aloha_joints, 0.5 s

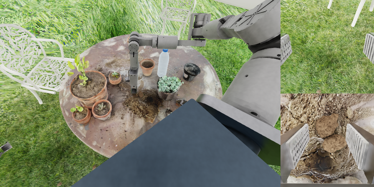R joints -54 60 51 -94 56 89 2, 467 -313 93, 1 0 -100, 76 -65 1, 46. L joints 75 104 -95 -78 10 43 -19, 602 450 41, 73 2 -68, 2 -100 -1, 81. Torso joints 154. Base. Head -36 54. Camera 47 -36 777, 45 -35 -82, -59 -81 1
[1.303, 1.810, -1.660, -1.362, 0.179, 0.754, -0.330, 1.00, -0.951, 1.043, 0.892, -1.636, 0.984, 1.553, 0.033, 0.57, 0.154, 0.000, 0.000, 0.000, -0.622, 0.950]

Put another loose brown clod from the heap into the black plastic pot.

[1.303, 1.810, -1.660, -1.362, 0.179, 0.754, -0.330, 1.00, -0.968, 1.063, 0.883, -1.601, 0.959, 1.520, 0.014, 0.60, 0.154, 0.000, 0.000, 0.000, -0.619, 0.948]
